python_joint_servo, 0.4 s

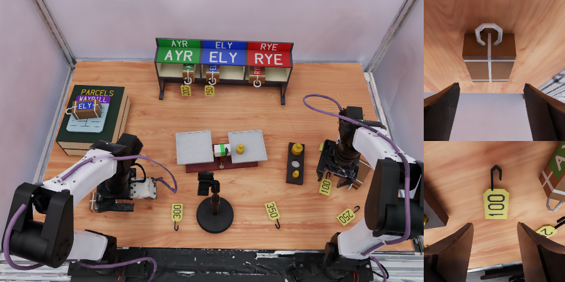R joints -6 91 55 -49 1 16, 244 -327 50, 8 -4 -100, -36 -93 1, 53. L joints -15 78 40 -59 -15 69, 174 338 57, -4 27 -96, -99 -10 2, 73. Camera -164 16 965, 50 1 -86, 2 -100 0
right.servo_j([-0.100, 1.595, 0.957, -0.859, 0.010, 0.272])
right.gripper.move(0.053)
left.servo_j([-0.259, 1.363, 0.705, -1.027, -0.256, 1.208])
left.gripper.move(0.073)

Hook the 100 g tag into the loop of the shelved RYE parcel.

right.servo_j([-0.102, 1.661, 0.879, -0.713, 0.007, 0.258])
left.gripper.move(0.074)
